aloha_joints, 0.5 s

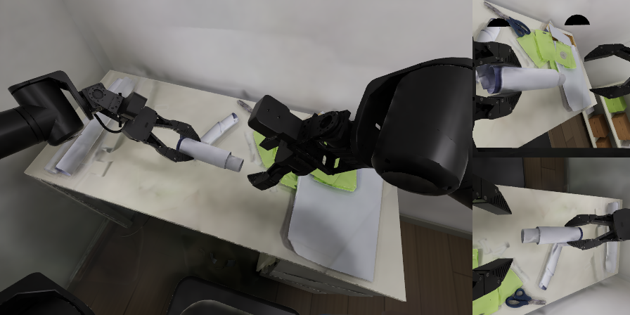R joints -92 -32 67 -114 -82 78 12, 411 56 215, 15 49 -86, 99 -8 13, 79. L joints 44 103 30 -99 49 -17 -55, 430 240 162, 15 -75 -64, -95 7 -30, 45. Camera 143 28 701, 48 14 -87, 29 -96 0
[0.769, 1.802, 0.525, -1.733, 0.847, -0.302, -0.958, 0.42, -1.604, -0.555, 1.163, -1.995, -1.431, 1.370, 0.207, 0.74]

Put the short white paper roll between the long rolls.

[0.647, 1.536, 0.575, -1.634, 0.789, 0.026, -1.012, 0.37, -1.700, -0.777, 1.209, -2.120, -1.399, 1.300, 0.376, 0.74]
